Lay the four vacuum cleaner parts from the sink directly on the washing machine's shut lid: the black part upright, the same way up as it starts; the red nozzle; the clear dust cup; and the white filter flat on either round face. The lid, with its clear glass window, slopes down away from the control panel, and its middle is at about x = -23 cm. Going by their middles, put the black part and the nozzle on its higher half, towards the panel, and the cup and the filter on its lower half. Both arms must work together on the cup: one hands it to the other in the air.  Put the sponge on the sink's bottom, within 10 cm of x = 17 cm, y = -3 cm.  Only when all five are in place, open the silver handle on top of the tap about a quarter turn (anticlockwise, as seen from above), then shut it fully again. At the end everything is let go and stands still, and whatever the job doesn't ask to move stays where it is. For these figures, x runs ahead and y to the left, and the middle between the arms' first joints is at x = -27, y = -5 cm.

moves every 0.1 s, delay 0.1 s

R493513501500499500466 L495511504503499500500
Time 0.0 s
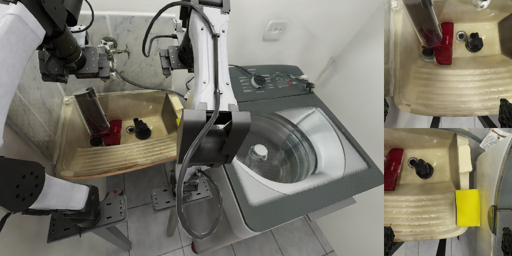C551 R502590368486589543594499533094 L435588349486589544596501529094

R486527502501498500466 L490521508507498501500
R481535503502497500481 L487528511510498501500
R479531506506497501500 L485521514515499502500
R481526510509499501500 L485515519519499502500
R482525512509500501500 L485514522519500503500
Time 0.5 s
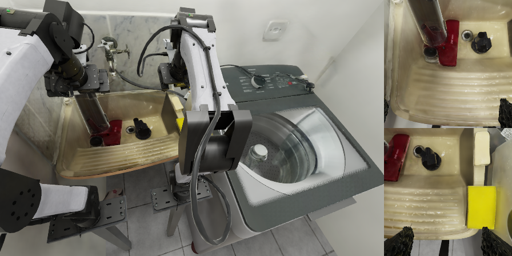C551 R495604366483591537592501539061 L431602350484588545595501533094

R482526513509500501500 L485515523519500503500
R481527514509500501500 L485515524519500503500
R481527514509500501500 L486514524519500502500
R481526515509500501500 L486512525520500502500
R481525516510500502500 L486511526520500503500
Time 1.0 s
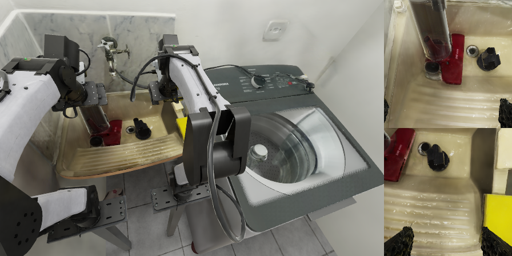C551 R487621367481591537590501545061 L425616354480581555593499536094

R480526516510500502500 L486510525520500503500
R479527517509500502500 L485508527520500503500
R478527520509500502500 L484507528521500504500
R479529522508501501500 L484507529520501504500
R479531523507501501500 L484509530519501504500
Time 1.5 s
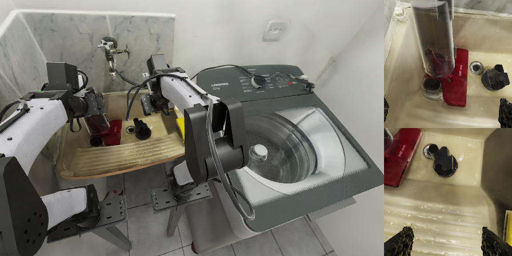C551 R479635368478589539587500549061 L419628359476572565592495539094

R478531524507501501500 L484511531518501503500
R478529525507500502500 L484510530518501503500
R477529527507500502500 L484508531518501504500
R477529528508500502500 L484506532518501504500
R476528528508500502500 L484505533518501504500
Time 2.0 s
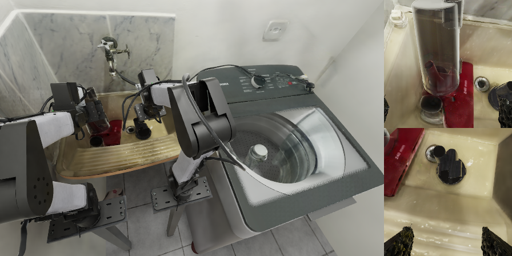C551 R471651373476589539585500552061 L413641366474565572591492540094

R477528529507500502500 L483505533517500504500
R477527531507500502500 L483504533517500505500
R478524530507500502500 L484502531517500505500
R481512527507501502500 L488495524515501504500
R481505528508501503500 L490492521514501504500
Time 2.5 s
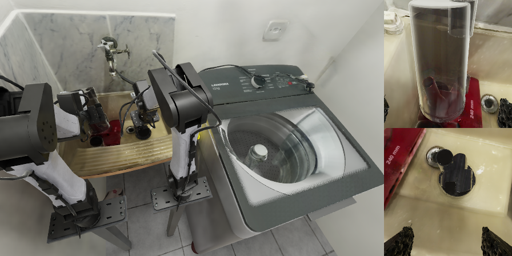C551 R464667379476589538583499555061 L408651375472557577591489541094

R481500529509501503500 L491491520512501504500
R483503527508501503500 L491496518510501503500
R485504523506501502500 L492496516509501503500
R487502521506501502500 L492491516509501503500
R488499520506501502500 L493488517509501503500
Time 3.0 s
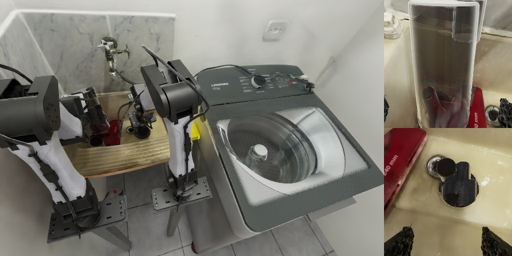C551 R460672383474588540583499556061 L405655378470552580590488541094

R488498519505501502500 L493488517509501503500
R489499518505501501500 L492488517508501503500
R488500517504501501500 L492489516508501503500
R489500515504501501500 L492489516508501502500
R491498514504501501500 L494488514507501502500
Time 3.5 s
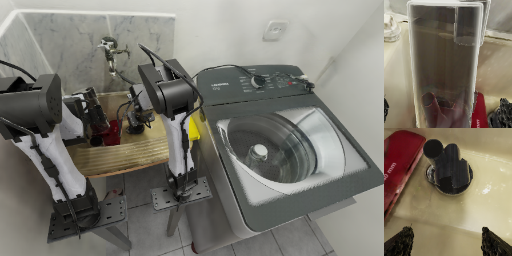C551 R458674386473587541583499556061 L404657380470549581590488541094

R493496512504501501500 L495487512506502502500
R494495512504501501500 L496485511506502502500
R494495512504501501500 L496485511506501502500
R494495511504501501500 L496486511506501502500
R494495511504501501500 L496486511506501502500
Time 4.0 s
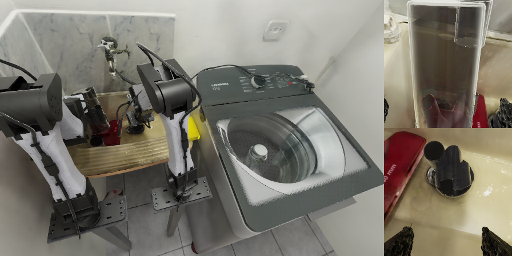C551 R457674387473587542583499556061 L403657381470549582590487541094

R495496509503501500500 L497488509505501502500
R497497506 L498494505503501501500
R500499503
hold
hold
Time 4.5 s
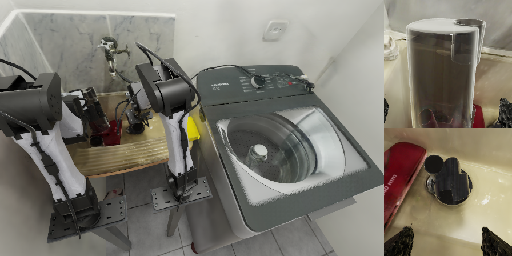C551 R456673390472585545583497556061 L403654384470544585591487539094

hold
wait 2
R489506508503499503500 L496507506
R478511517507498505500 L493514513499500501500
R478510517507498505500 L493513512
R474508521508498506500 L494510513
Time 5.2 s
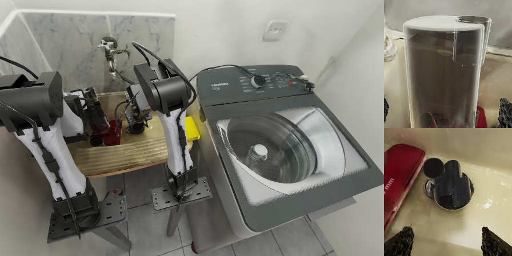C551 R454677391472584546583497556061 L401657386470545584591487539094

R473504525509498506500 L494505515
R477502523509498506500 L495503513
R482507519506499504500 L496505512
R487508516504499503500 L497506511
R488509517503500502500 L496507512
